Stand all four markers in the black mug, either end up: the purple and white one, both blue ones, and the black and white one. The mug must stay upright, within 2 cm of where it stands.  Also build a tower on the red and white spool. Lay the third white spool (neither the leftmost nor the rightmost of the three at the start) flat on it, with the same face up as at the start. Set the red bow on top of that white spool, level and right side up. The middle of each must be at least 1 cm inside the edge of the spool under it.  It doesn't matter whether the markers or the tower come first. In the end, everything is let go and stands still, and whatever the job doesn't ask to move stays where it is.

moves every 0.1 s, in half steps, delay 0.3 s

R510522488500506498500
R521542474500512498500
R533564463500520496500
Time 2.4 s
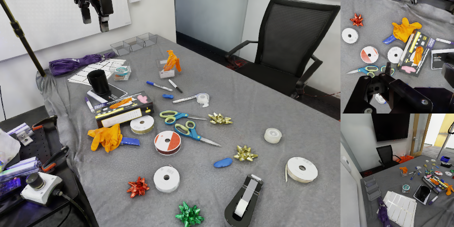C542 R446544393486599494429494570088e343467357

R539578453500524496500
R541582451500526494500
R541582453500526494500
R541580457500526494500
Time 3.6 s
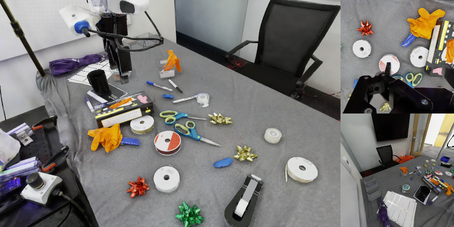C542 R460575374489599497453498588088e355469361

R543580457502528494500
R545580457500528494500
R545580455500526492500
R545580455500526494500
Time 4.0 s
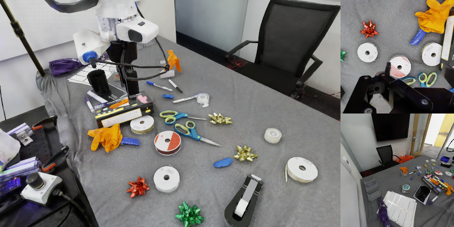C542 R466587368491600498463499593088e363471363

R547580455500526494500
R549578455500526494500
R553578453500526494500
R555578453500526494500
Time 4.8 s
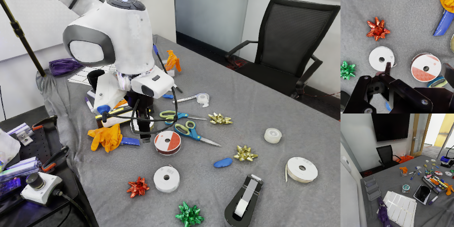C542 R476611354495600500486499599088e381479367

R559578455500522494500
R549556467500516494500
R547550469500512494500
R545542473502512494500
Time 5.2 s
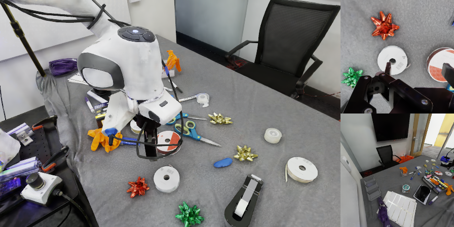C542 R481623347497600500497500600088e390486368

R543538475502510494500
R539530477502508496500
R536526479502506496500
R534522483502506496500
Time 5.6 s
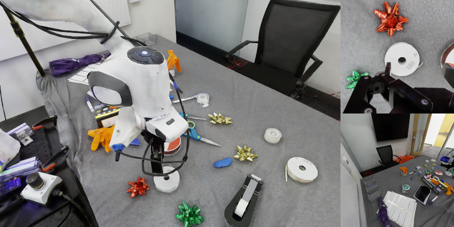C542 R485630342498600499503501600088e396492368

R532518487502504496500
R528516487
R526514489502504496500
R526514489502504496500
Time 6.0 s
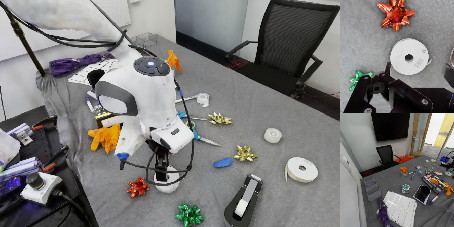C542 R488633339498600499506501600088e399495367

R526514489502504496500
R524512491
R520508494
R518506498
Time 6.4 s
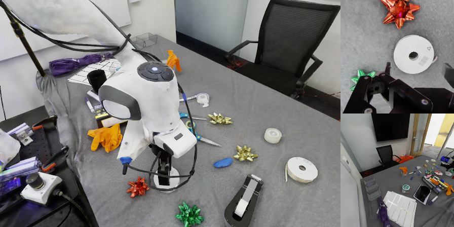C542 R489635337498600499507501600088e401497367

R516502500
R514502502
R514502502
R510502500
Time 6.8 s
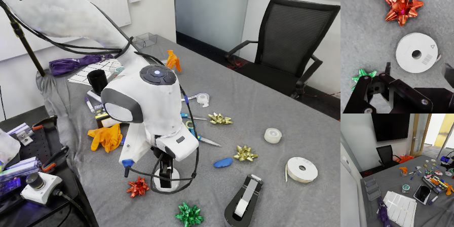C542 R490636336498600499507502600088e402498366

R508502498
R504502498
hold
hold
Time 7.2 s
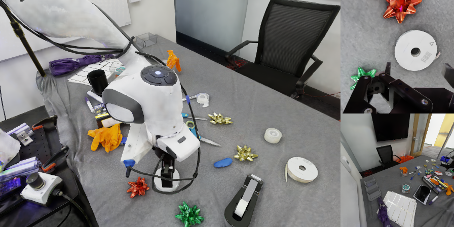C542 R492636336500600500509500600088e403499366

hold
hold
R492512502
R486524504
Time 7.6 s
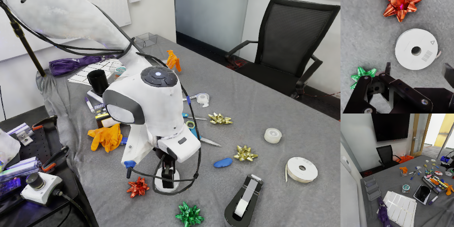C542 R492636336500600500508500600088e403499366

R486536502
R488542500
R490530500
R492526500
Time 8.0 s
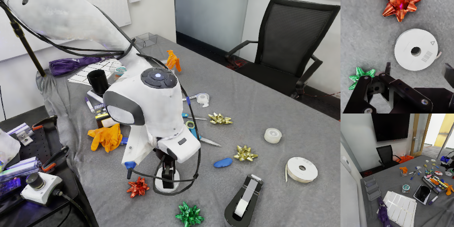C542 R492638337500600500508500600088e404500366

R494522500
R494520500
R496514500
R494512500
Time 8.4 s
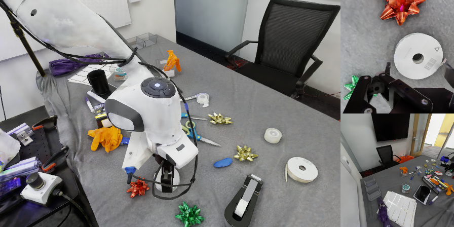C542 R491643337500600500508500600088e405502366

R492512500
R490514502
R488516502
R488512502
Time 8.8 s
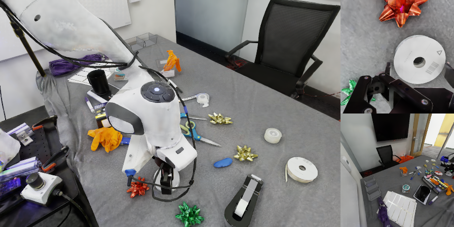C542 R490646337500600500508500600088e406504366

R488506500
R490502500
R490498500
R492498500
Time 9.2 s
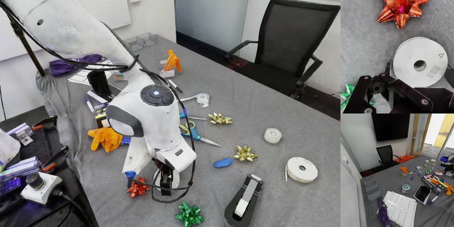C542 R490648337500600500508500600088e407505366

R492498502
R492498502
R492496502
R494496502
R496494502
R498492502
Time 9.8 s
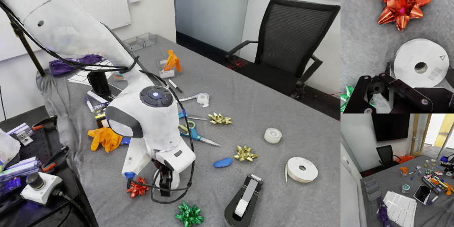C542 R489649337500600500508501600088e407505366

R498492502
R498494502
R498496502
hold
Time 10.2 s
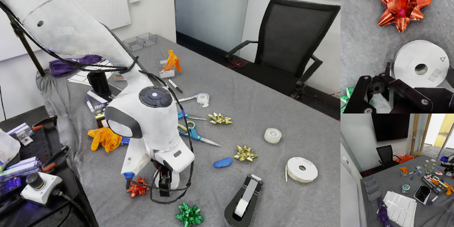C542 R489648337500600500508500600088e407504366

hold
hold
hold
R500502500500500500460
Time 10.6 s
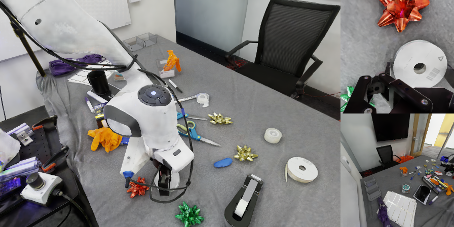C542 R488648337500600500508500600088e406504365

R500502500500500500460
R500502500500500500460
R500502500500500500460
R500502500500500500460
R500502500500500500460
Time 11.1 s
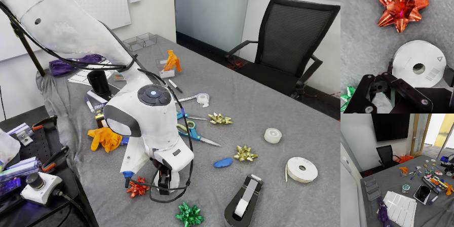C542 R488647337500600500508500600081e406504365

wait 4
R500484500
R500464500
R502442508500494500490
R500422514500488502490
R493412530500474504490
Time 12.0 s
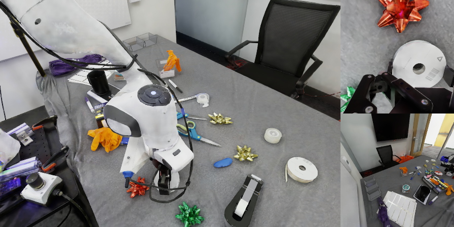C542 R489647337500600500508500600081e405503365

R487408540498464504490
R483424546498456504490
R481444550496450506490
R479464548496446506490
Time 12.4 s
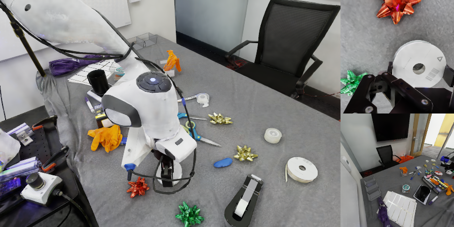C542 R491637341502600501498499600081e402498366

R483480546496446506490
R485486544496444506490
R487488542496444504490
R489488542496444504490
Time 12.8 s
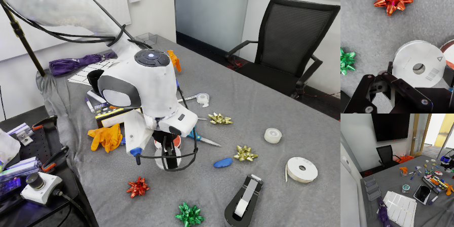C542 R490631350502600501473499596081e398493367

R491486542496444504490
R493486544496446504490
R493488544498446504490
R493498550498450504490
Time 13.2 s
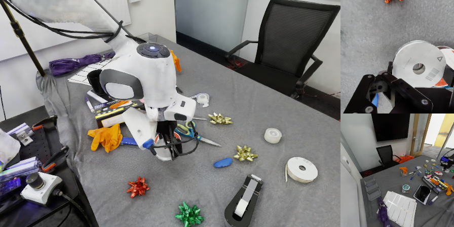C542 R490631358501600501447500584081e397493368

R493506554496454504490
R495518550496464502490
R497524542496476502490
R499526526496484502490
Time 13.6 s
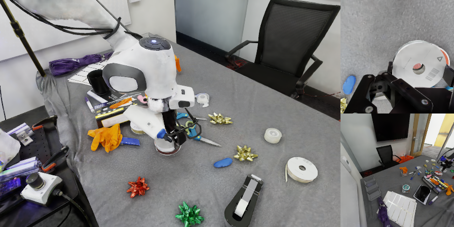C542 R489631367501600502427499568081e397492369

R504530514494490500490
R510532506494494500490
R512530502494494498490
R514526500494496498490
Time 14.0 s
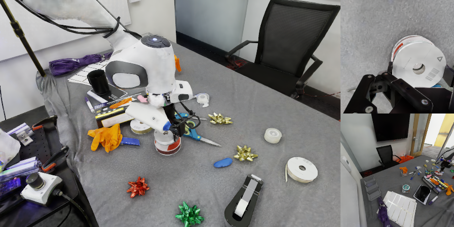C542 R488633374499600503420498560081e397493371

R514524498494496498490
R516524496494498498490
R516526494494498498490
R516526494494498498490
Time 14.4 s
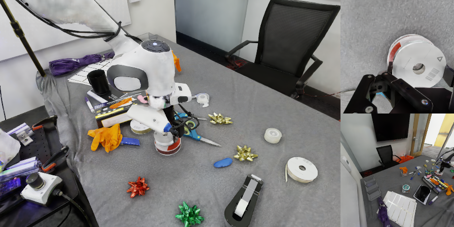C542 R487637375499600503419498559081e399495371

R518520494
R518514494
R518510494
R518506494
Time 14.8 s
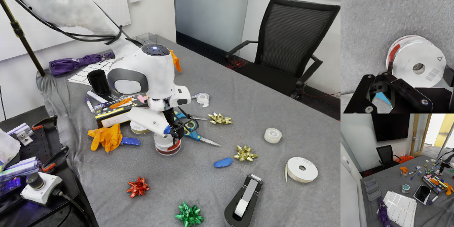C542 R487640375499600502419498559081e400496372

R518506494
R518506494
R516506494
R510506494
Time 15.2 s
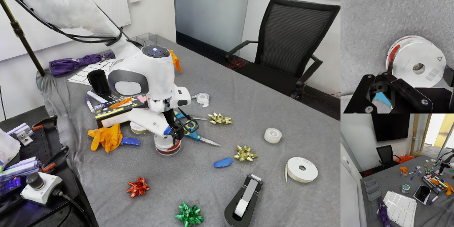C542 R487640375500600502419499559081e400497372

R506504496
R502502496
hold
hold
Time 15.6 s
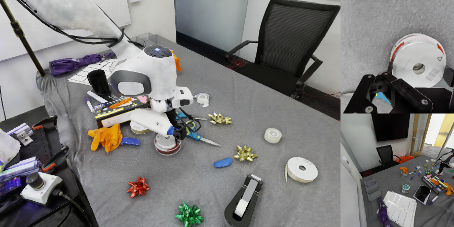C542 R489641375500600501418500557081e401498372

hold
hold
hold
hold
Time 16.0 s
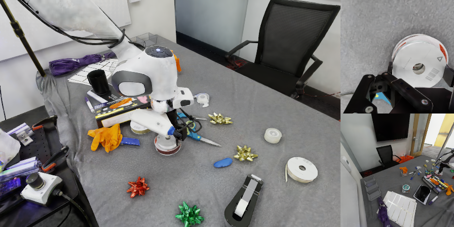C542 R489641375500600500419500558081e401498372

hold
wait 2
R498498500500500500514
R498498500500500500506
R498498500500500500506
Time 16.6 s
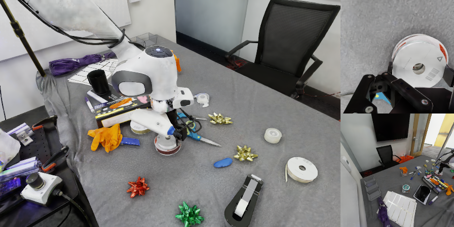C542 R489641375500600500419500558081e401498372

hold
hold
hold
hold
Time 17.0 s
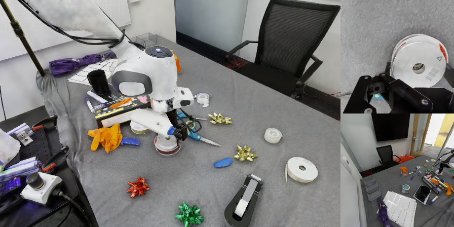C542 R489641375500600500419500558088e401498372

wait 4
R498480500
R498462500
R494444498500498502500
R488434496500494502500
R474442479502480504500
R463456463502466506500
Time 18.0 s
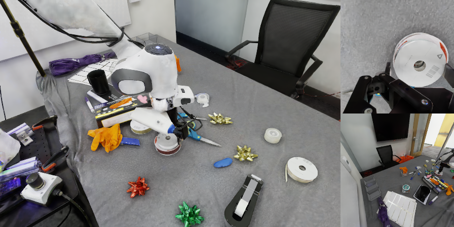C542 R491638375502600500419502558088e400496372

R455472449502452506500
R453484441502446506500
R453490441502442506500
R455490445504440506500
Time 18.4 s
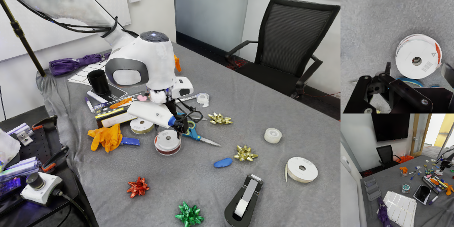C542 R489630371502600499412503548088e396491370

R457490447504440504500
R459488449504440502500
R459486447504440502500
R461486447504440500500
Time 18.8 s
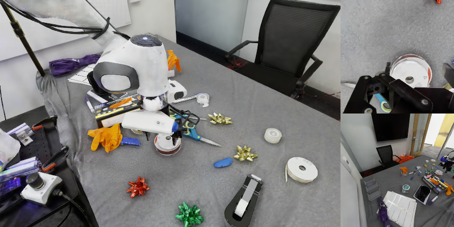C542 R483629361500600498403501523088e393488365

R463486445504440500500
R463488445504440498500
R463490443504440498500
R461492441504440498500
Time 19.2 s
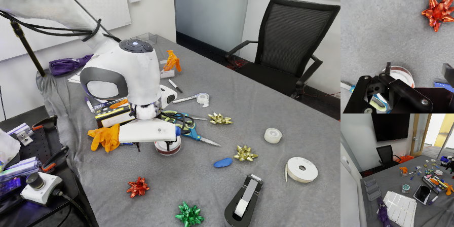C542 R477628351499600498400499495088e390485360

R463500441504446498500
R467504447504454498500
R473508457504464498500
R483506472504472498500
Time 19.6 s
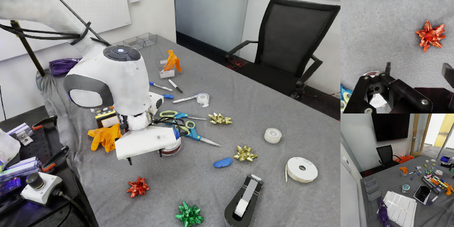C542 R471627341499600499405499468088e387483355

R488508480504480498500
R492510486502484498500
R494510488502488498500
R496512488502488498500
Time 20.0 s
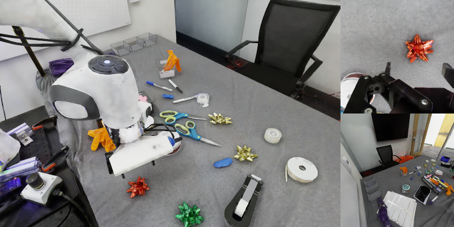C542 R467629335499600499410499456088e385483352

R496512486504490498500
R498514484504490498500
R498516484504490498500
R500514490504492498500
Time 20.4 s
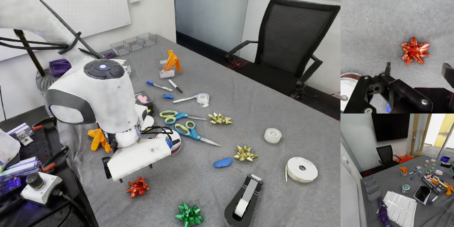C542 R465630333499600499412499453088e385483351

R504514496504494498500
R508512500504494498500
R508510502504494498500
R510510500502494498500
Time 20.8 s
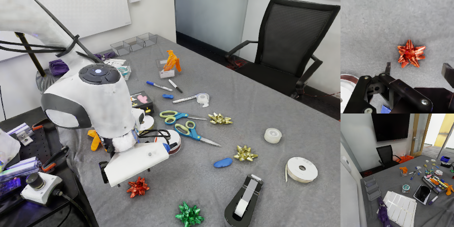C542 R464630331499600499413499452088e385483350

R508510500502494498500
R508510498
R506508498
R506504500
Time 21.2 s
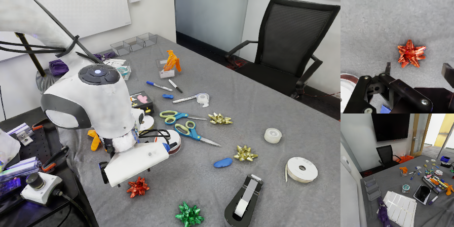C542 R464631331500600499413499450088e385483350

R506500500
R506498502
R506498502
hold
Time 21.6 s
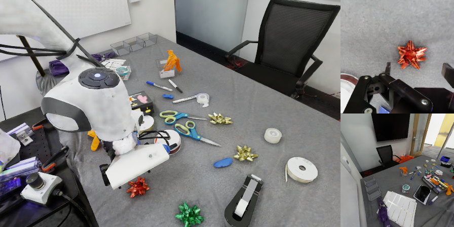C542 R464632331500600500414500449088e386483349

hold
hold
hold
hold
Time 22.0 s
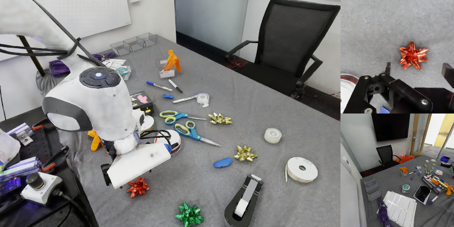C542 R465632331501600500414500449088e386483349

hold
R500516506502500502495
R504532510502500502495
R504548510500500502495
R506554508
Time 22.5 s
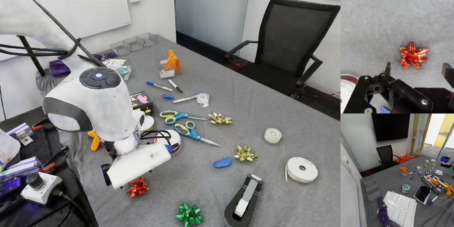C542 R465632331501600500414500449086e387484349

R506544504
R506538502
R506530500
R506526498
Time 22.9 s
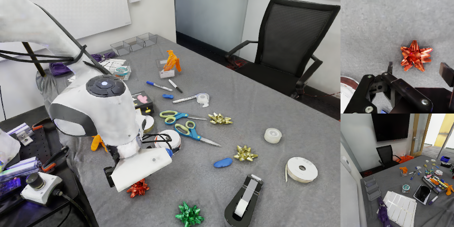C542 R465639333499600501414499449082e390487349

R506522498
R504522500
R502520500
R502514500
